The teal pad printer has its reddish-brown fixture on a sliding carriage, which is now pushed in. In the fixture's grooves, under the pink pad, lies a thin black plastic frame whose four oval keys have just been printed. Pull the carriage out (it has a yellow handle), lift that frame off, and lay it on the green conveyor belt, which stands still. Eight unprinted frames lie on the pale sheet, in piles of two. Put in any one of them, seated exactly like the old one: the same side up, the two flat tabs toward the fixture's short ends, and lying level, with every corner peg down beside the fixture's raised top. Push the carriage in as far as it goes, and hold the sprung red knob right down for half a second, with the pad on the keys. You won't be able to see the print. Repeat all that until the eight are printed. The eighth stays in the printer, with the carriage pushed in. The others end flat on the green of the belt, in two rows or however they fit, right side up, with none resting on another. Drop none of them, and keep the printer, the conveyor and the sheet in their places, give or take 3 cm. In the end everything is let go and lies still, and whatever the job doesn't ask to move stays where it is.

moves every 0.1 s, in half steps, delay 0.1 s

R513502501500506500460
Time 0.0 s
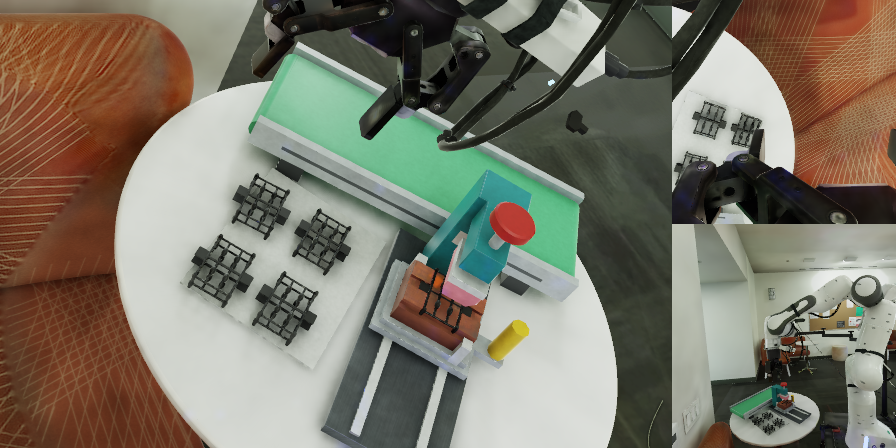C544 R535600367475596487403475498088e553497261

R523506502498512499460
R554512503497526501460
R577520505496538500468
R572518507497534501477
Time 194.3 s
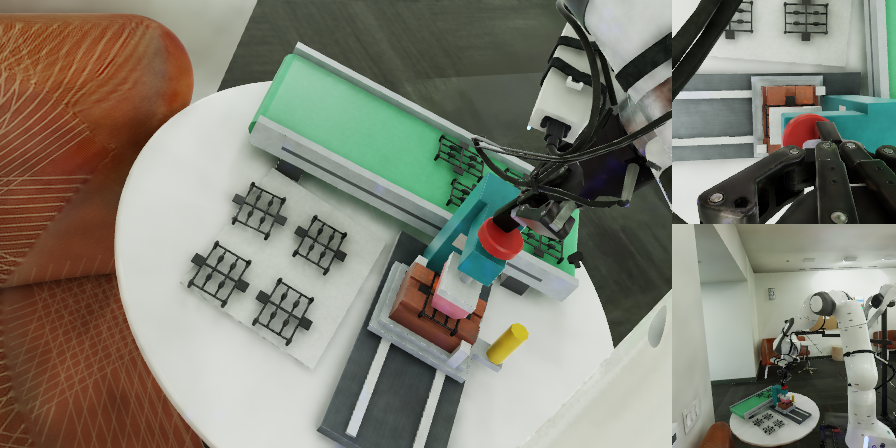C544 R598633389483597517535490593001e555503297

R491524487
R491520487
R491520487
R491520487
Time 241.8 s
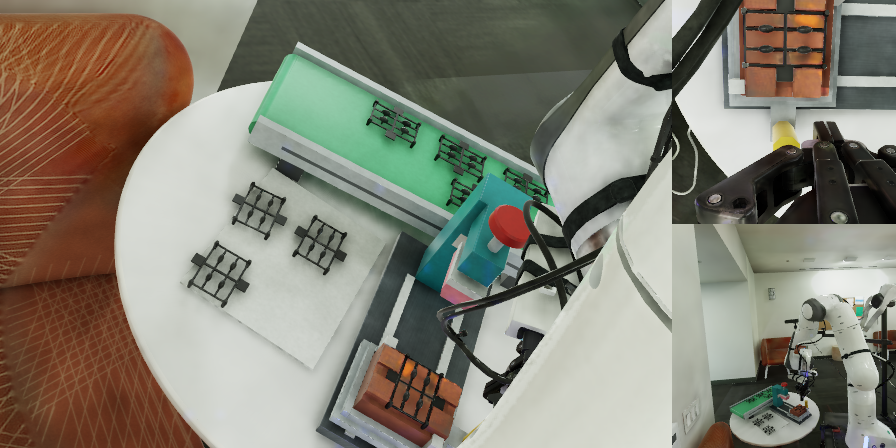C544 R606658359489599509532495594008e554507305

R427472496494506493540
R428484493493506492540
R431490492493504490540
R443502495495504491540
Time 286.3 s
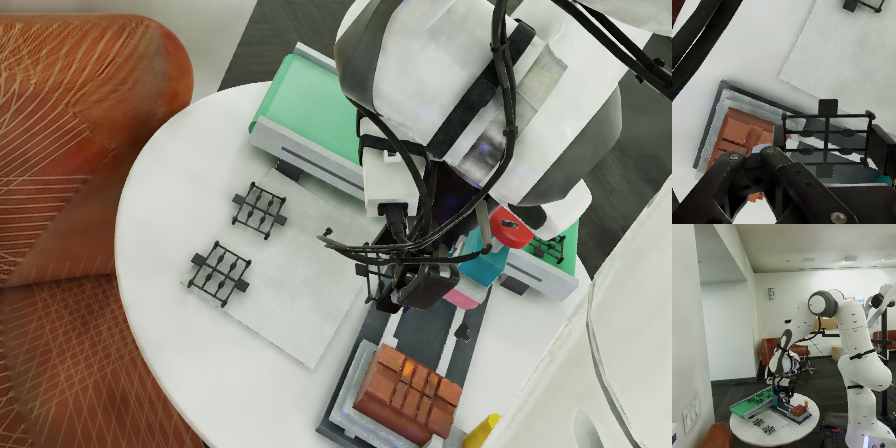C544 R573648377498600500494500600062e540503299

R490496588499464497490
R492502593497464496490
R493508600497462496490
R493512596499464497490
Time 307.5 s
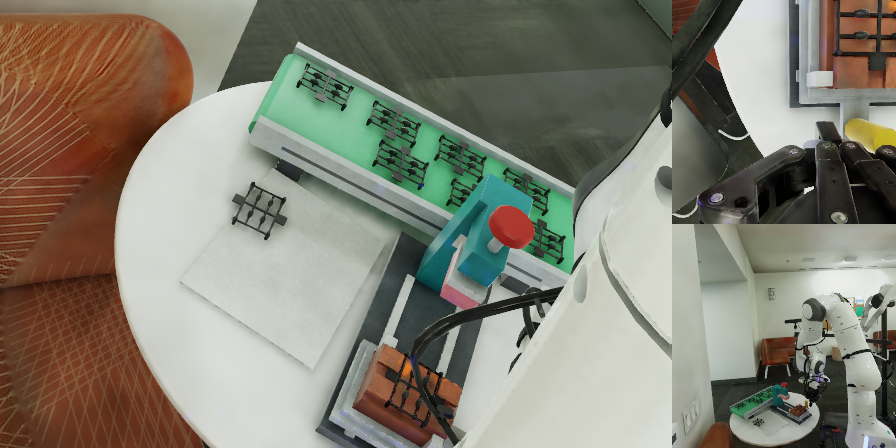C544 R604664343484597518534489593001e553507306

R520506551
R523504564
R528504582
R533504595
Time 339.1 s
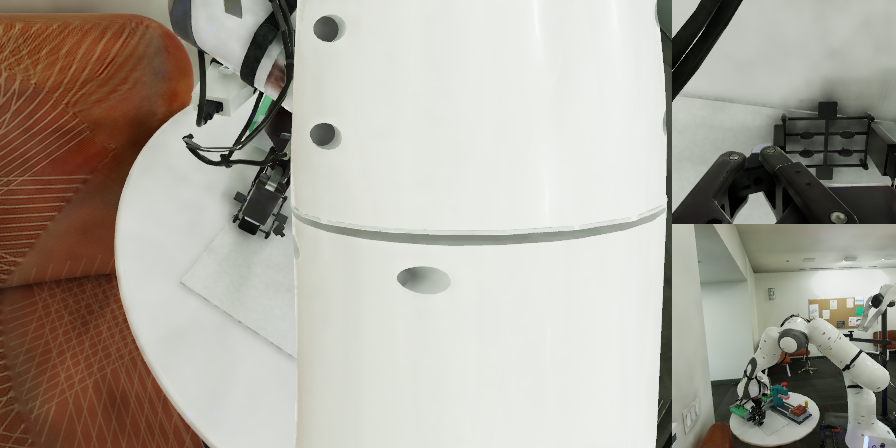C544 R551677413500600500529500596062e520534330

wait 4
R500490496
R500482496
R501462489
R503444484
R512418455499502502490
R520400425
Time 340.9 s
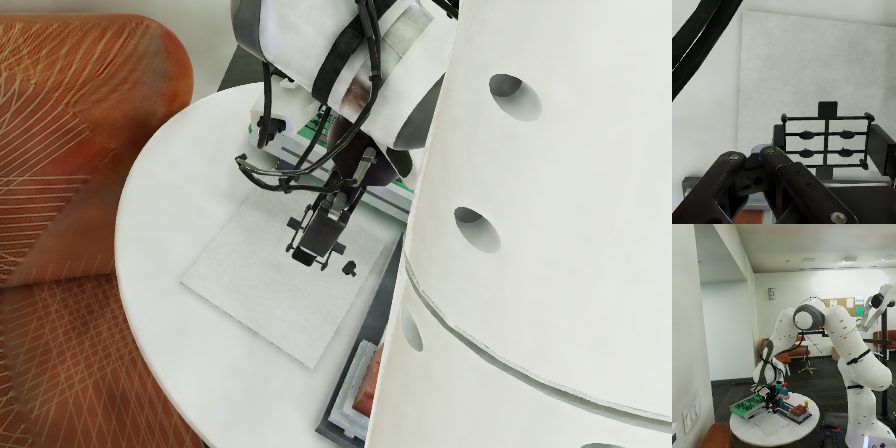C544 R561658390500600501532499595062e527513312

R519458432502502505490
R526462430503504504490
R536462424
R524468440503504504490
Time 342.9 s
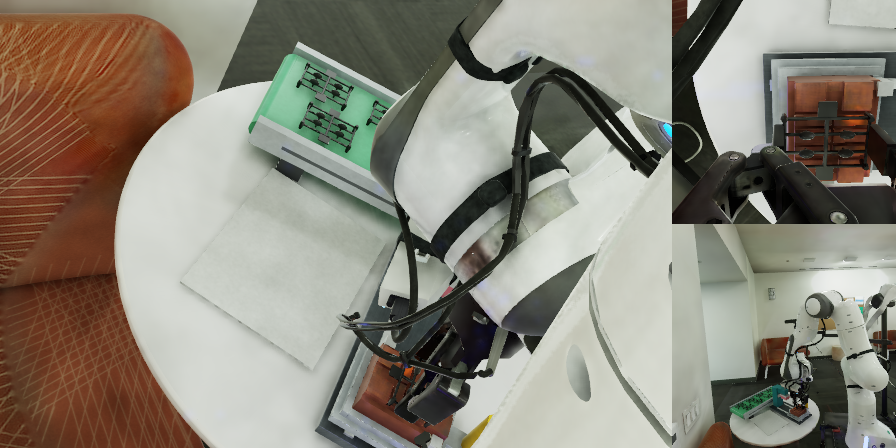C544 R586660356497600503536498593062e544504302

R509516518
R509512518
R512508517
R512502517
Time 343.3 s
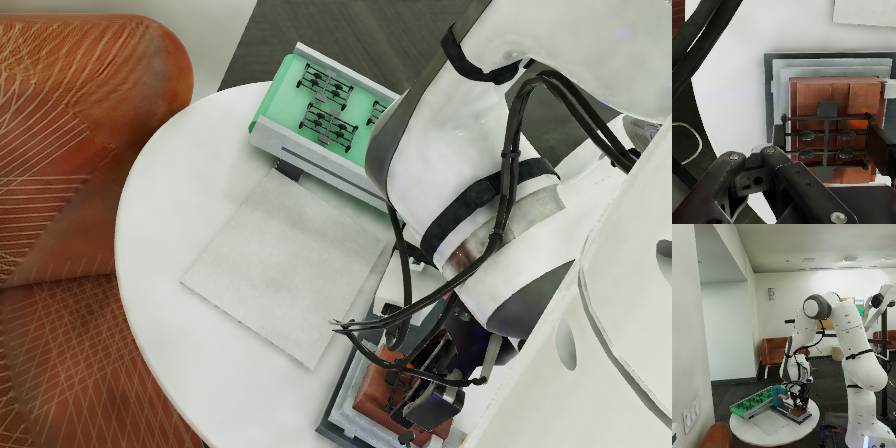C544 R586662356497600503536498593062e544505304

R509500518
R509498518
R509498518
R507498514
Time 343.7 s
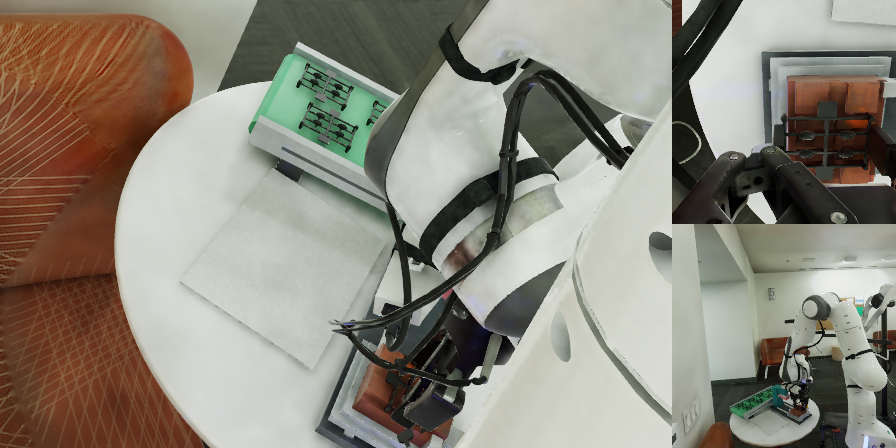C544 R587662357498600503535498593062e544506305

R505500509
hold
hold
R496502498
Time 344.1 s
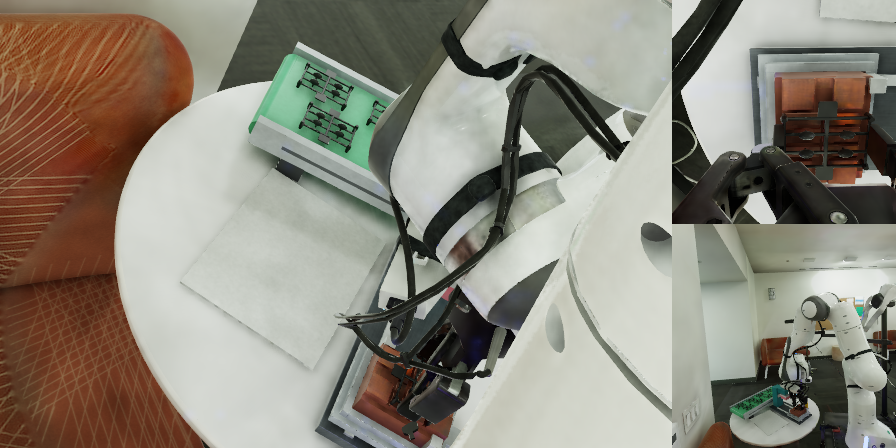C544 R588662358499600503536497593062e544506305

R495500497
R496500498
hold
hold
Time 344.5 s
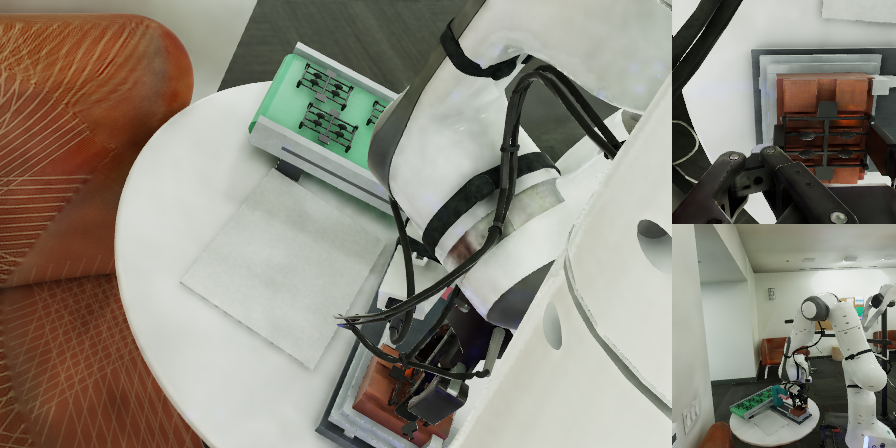C544 R588663358498600503536498593062e543506306

hold
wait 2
R497502501
R496504503
R498508504
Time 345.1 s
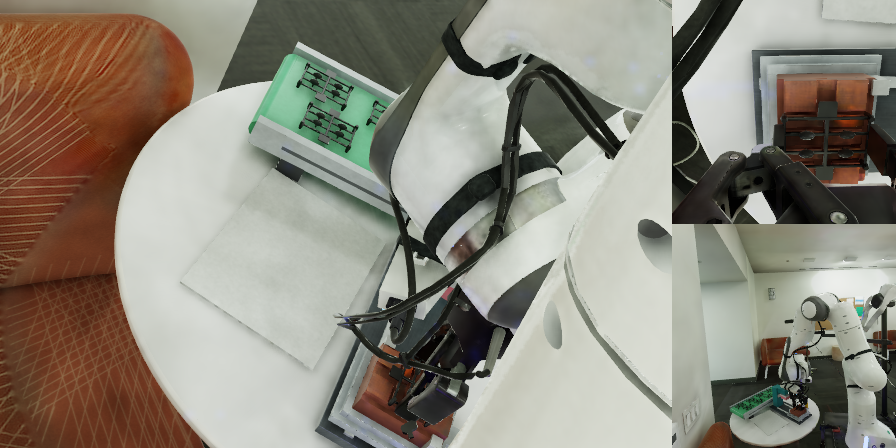C544 R588663358498600503536498593062e544506306

R499512502
R502510501
R504508500
R504506500
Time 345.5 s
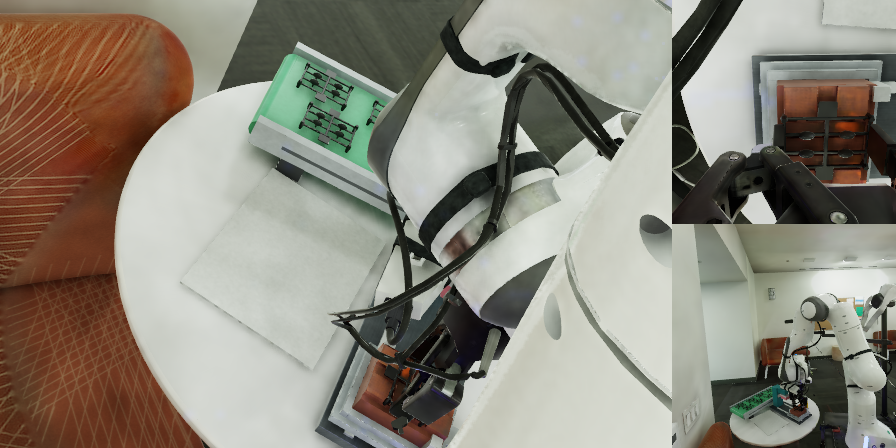C544 R587663359497600503536498593062e544507307

R504504500
R504504500
R504502500
R504502502
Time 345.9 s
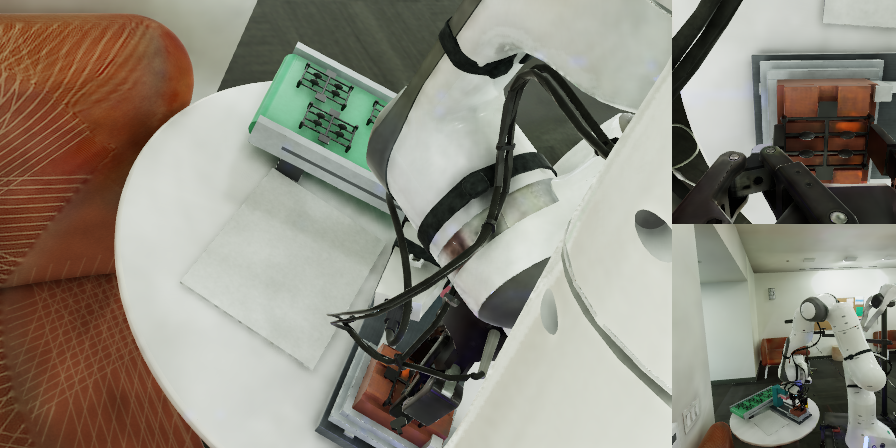C544 R587664358497600503536498593062e544507307

hold
hold
hold
hold
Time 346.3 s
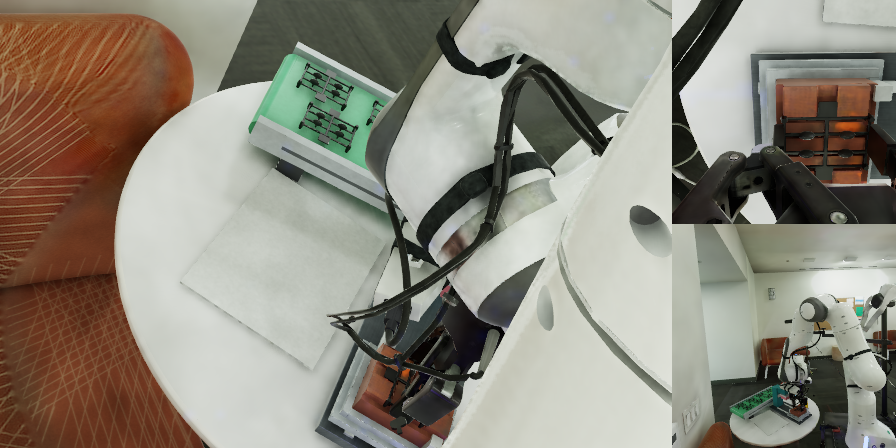C544 R587664359497600503535499593062e543507308

hold
R500498500502500501523
R498498499502500501523
R498498499500500500523
R498498499500500500515
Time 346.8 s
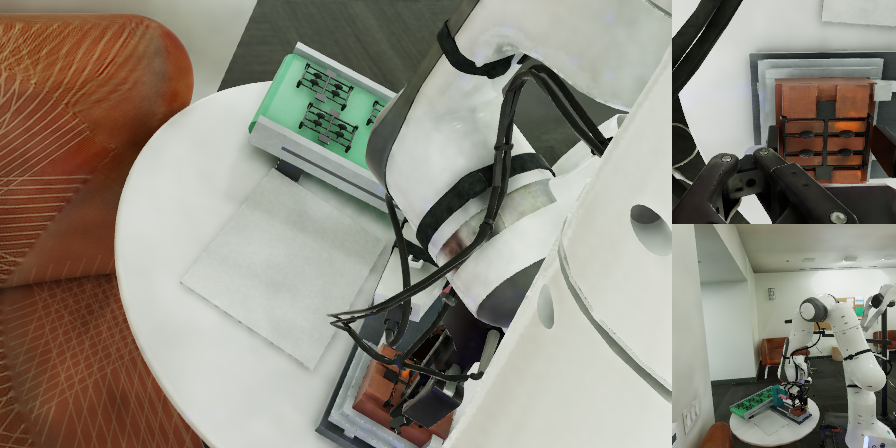C544 R587664359497600503536498593073e543507308

R497488496500500500507
R496478494
R495462491504500502500
R492448489505500504500
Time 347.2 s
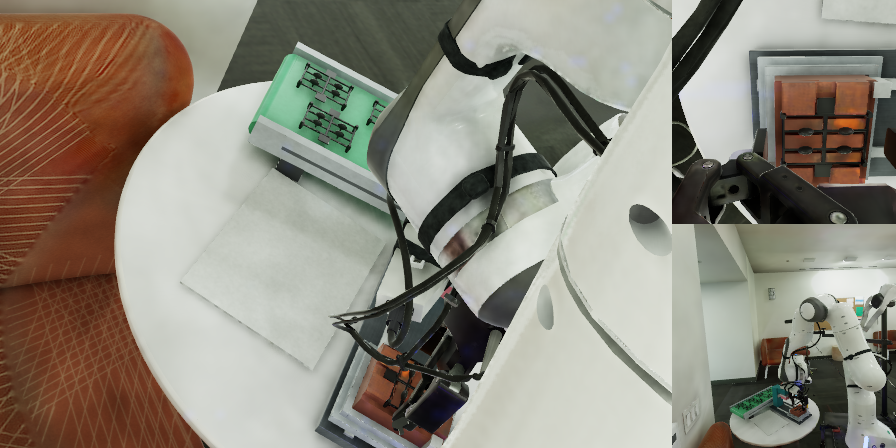C544 R588664359498600503535498594085e544507307

R490436478508500511460
R490428464510502516460
R500444443514502522460
R507460428516502527460
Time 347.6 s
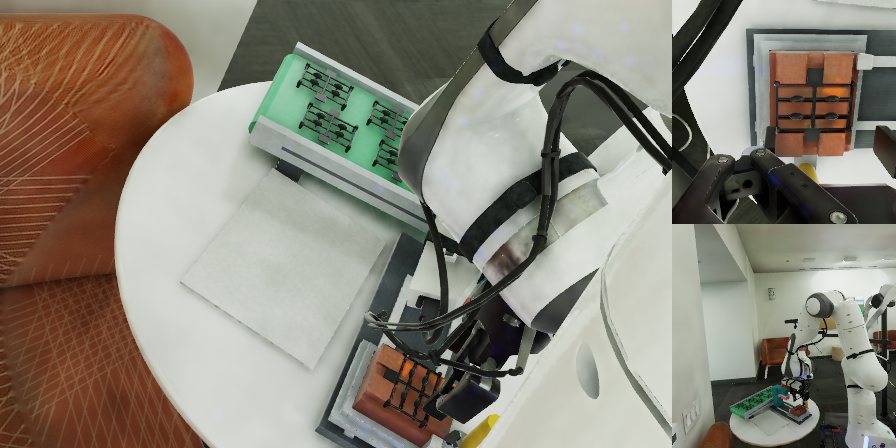C544 R593656357499600506534495594068e547503299

R513478420516500527460
R521486417516498527460
R521502428517496526460
R519514440516496523464
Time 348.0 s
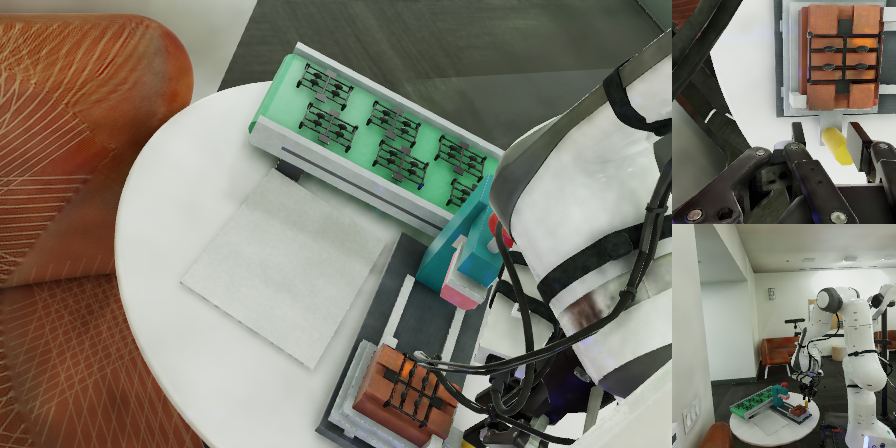C544 R600654346491599512536492593032e555500288

R510534465510496516474
R508554484504496511483
R507564503497496505491
R509572513494494504500
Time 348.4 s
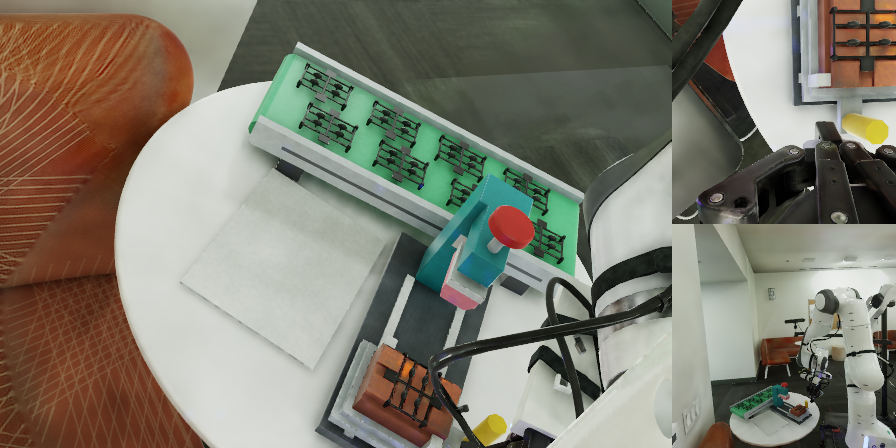C544 R602657340483596521537486592001e556501292

R512558521492494503500
R513540528493496501500
R517522534
R514510540
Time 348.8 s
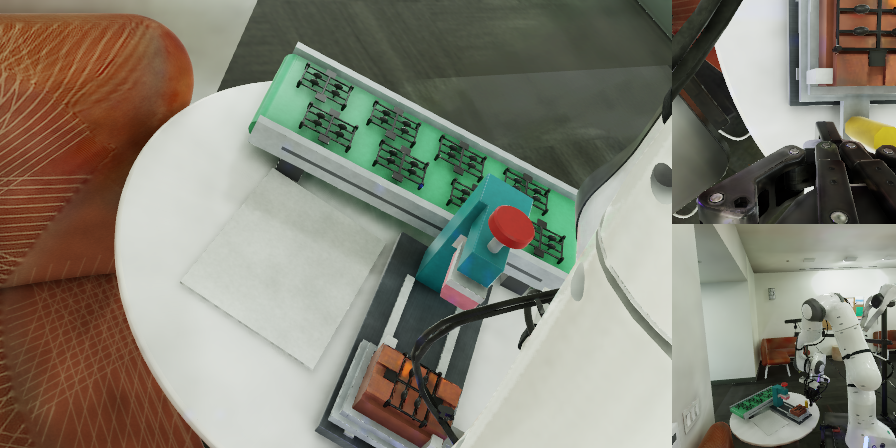C544 R604664343484597518535489593001e553507306

R518504555
R522502566499502506500
R528502582499504506500
R531502594497504505500
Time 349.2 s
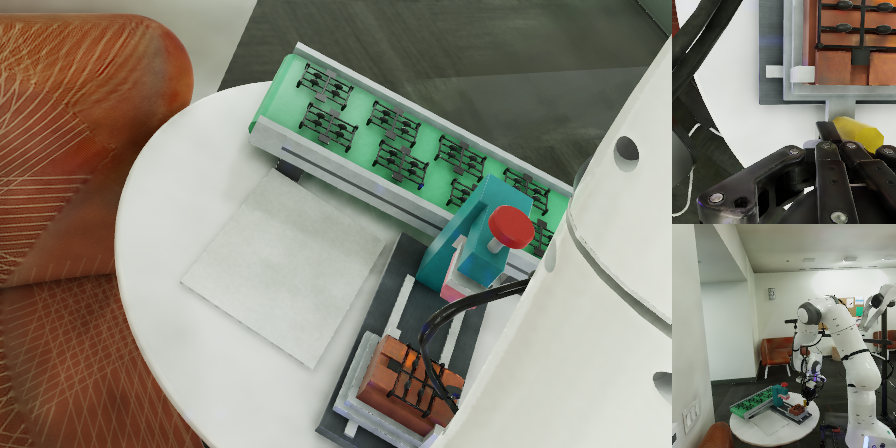C544 R607665350484597518534488593001e552510311

R527502583
R525504578
R521504567
R520504560
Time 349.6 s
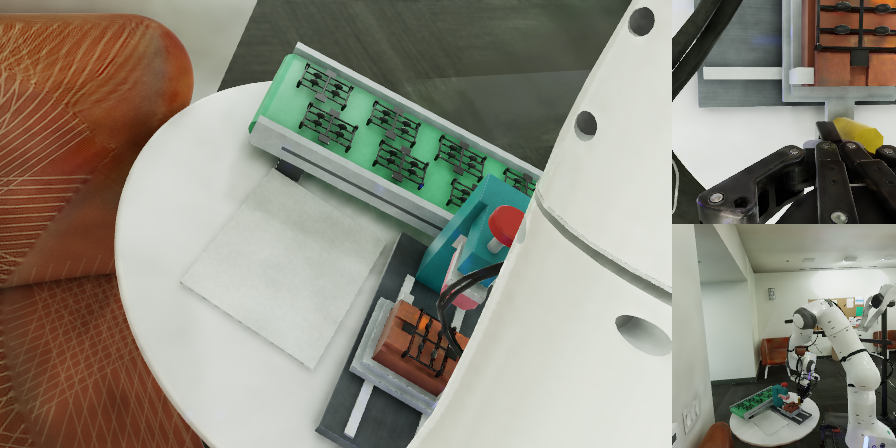C544 R611665362484597519535487593001e552514317

R517502552
R512502536
R508500530
R508500526
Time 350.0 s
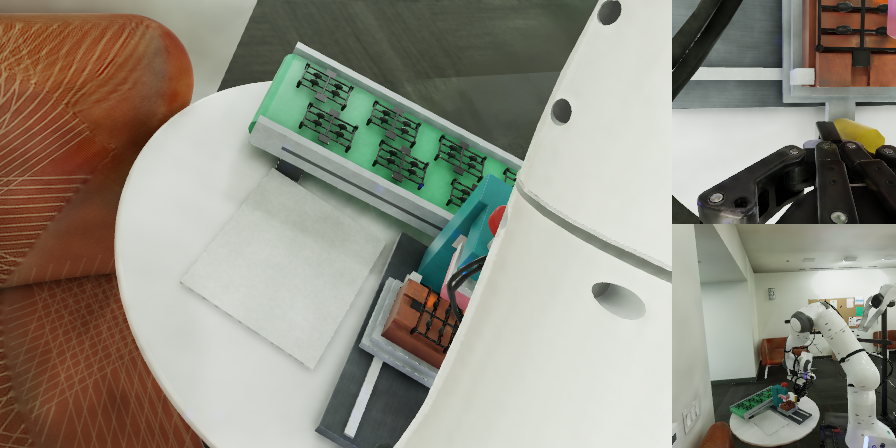C544 R613665369483597519535488593001e552517321

R508498526
R508498526
R505498522
R505494522
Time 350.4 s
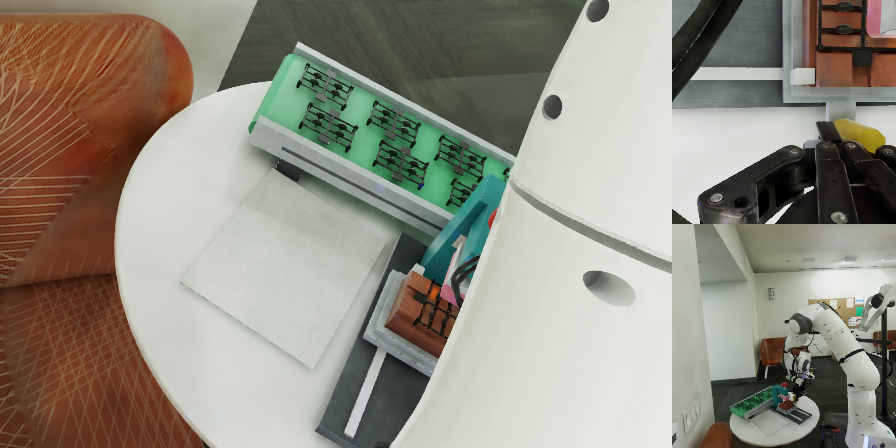C544 R614665371483597519535488593001e552519322

R502490523
R502490519
R499490515
R499492511
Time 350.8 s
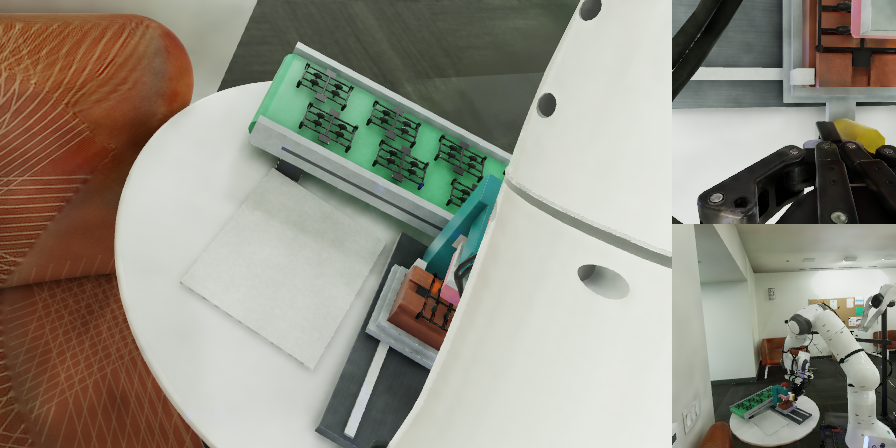C544 R615665373483597519535488593001e552519323

R498492508
R498492508
R498492508
R498494508
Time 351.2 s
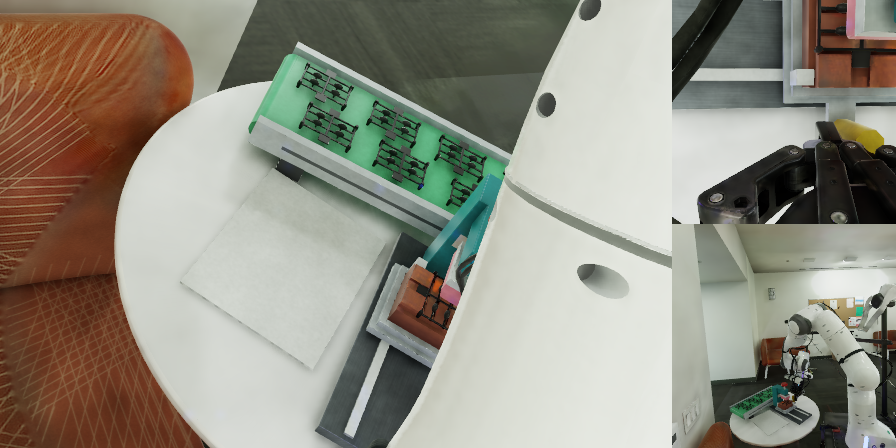C544 R615665374483597518535489593001e552520323

R500496504
R500496504
R500498504
R500498504
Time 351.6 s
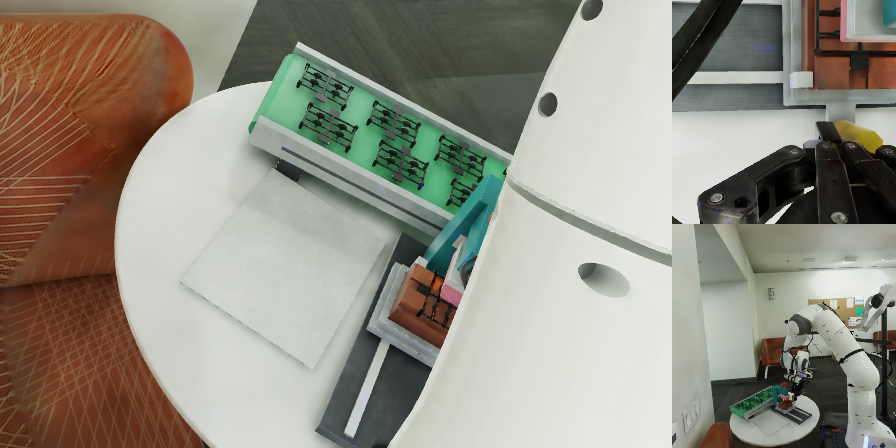C544 R615665374482597517536491593001e552520323

R500498504
R500498504
R500498504
R500498504
R500498504
R500498504
R500498504
R497496492
R493494481
R488482468
R485472456
R483440457
R480414458
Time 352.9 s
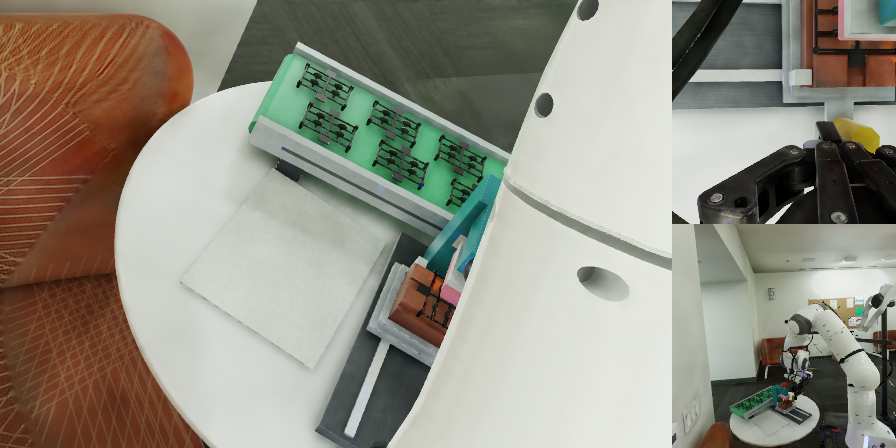C544 R616663374482597517535490593001e551518322

R473384463
R467364467
R460354468503502508500
R454354470505502509500
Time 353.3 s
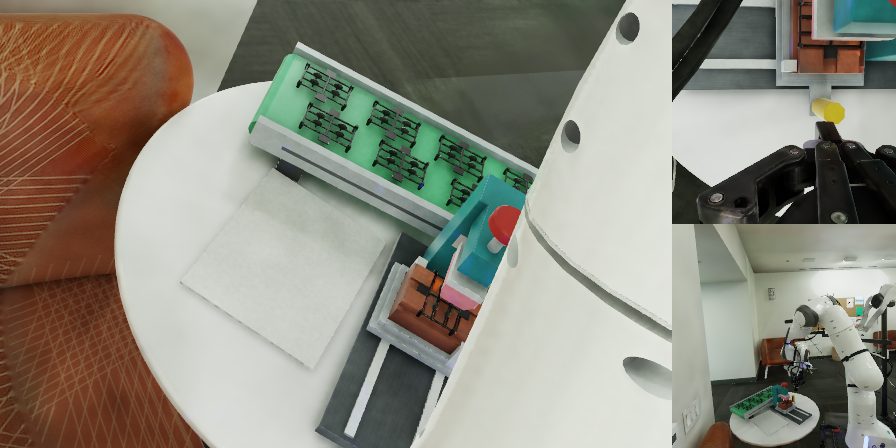C544 R618645374486598515535490593001e550510310

R445370476506500511500
R435388487507500514500
R417424507508500517500
R406450527507498514500
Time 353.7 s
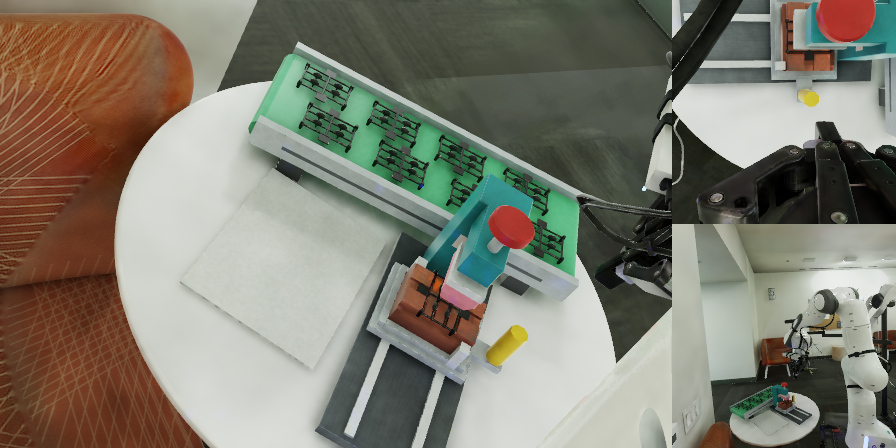C544 R618623374488598516536490593001e555500289

R414480524503498512500
R414502533500496509500
R414514542497496505500
R426516536498496504500
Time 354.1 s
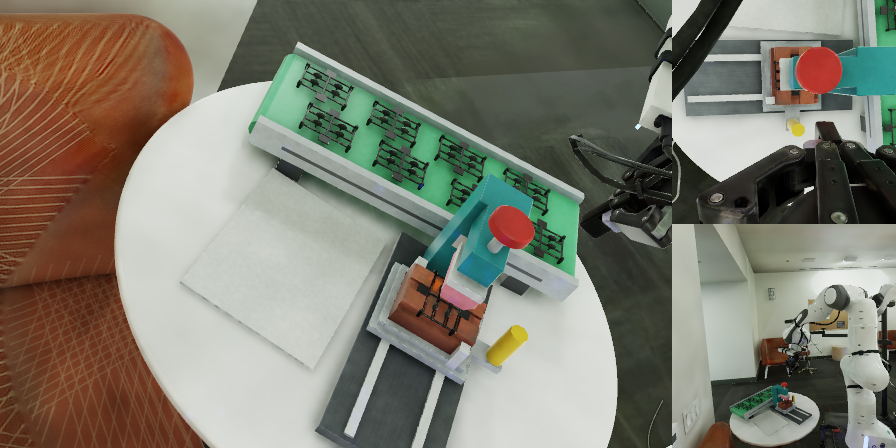C544 R608617380484597519537488592001e559499281

R435528536
R444540534
R461554522
R475566510
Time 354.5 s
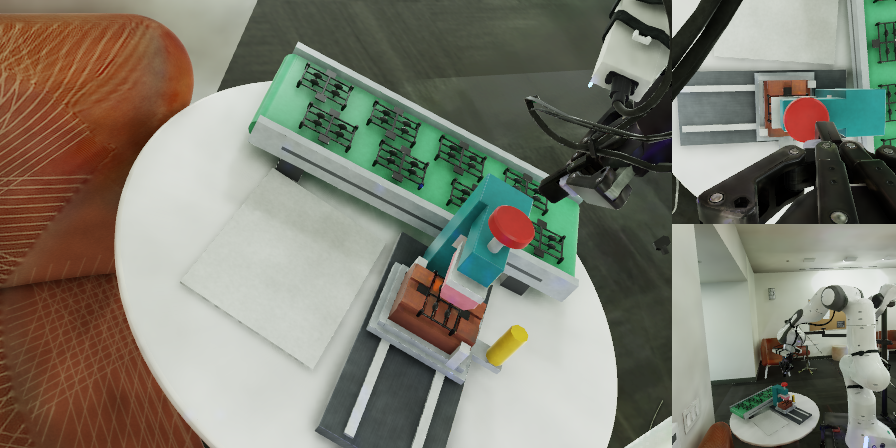C544 R599617387482596519537489592001e555499285

R489570499
R496568494
R500564491
R502562490
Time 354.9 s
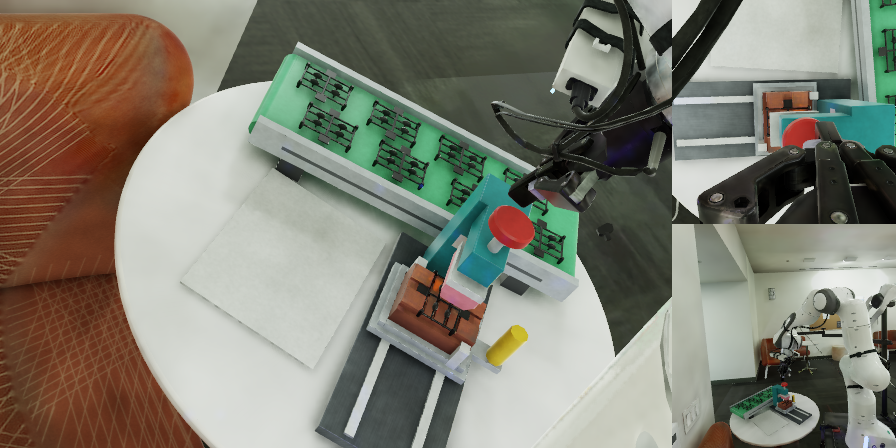C544 R597624389482597518537490592001e550501293

R503550488
R503546488
R503544488
R501544487
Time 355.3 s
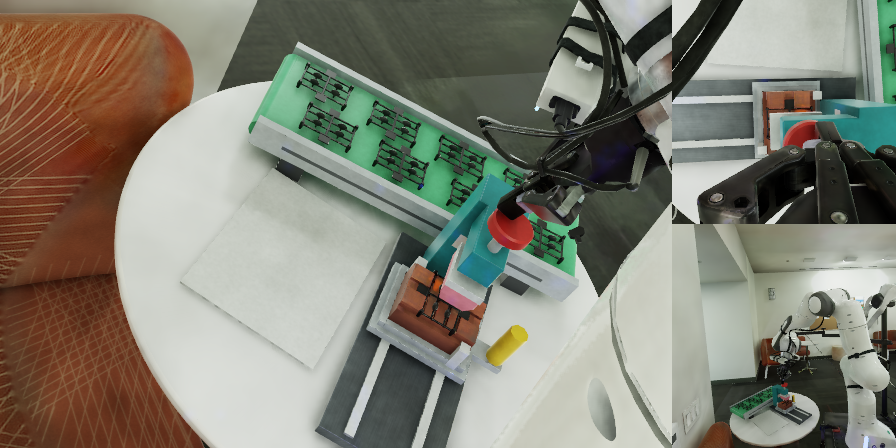C544 R597628390482597518537490592001e548502297

R502542486
R501544483
R501546483
R501542483
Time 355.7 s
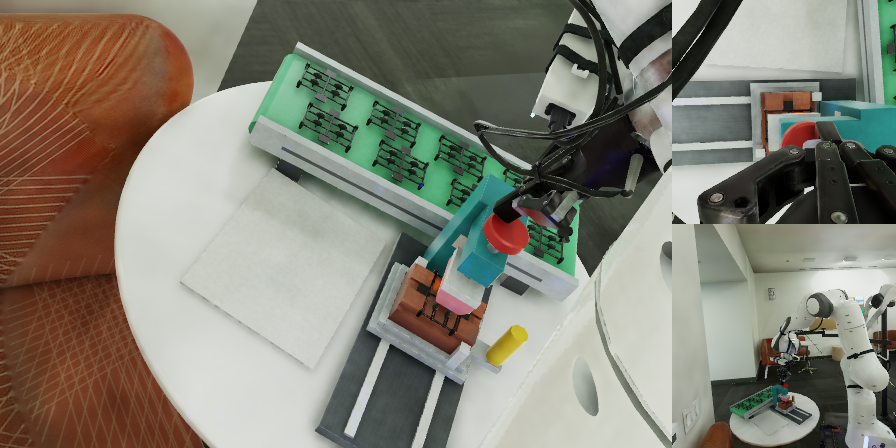C544 R597630390481597518537490592001e547503299

R500542480
R500544480
R500542480
R500540480
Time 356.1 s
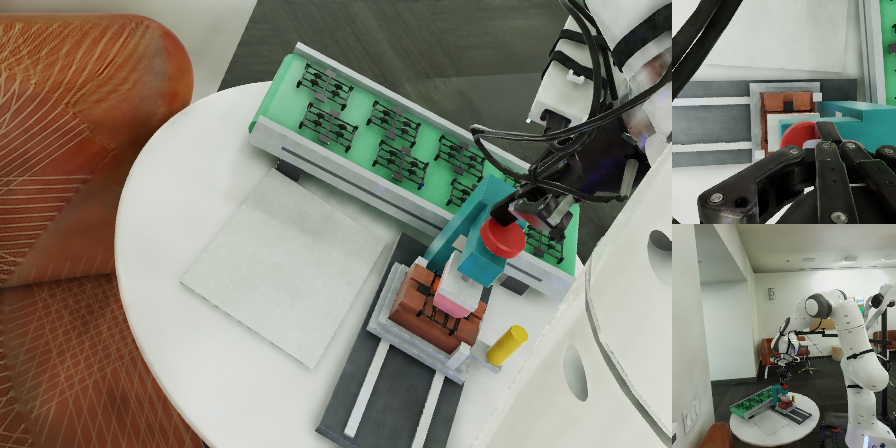C544 R597631390481596518537489592001e547504300

R500536480
R500534480
R500532480
R500526480
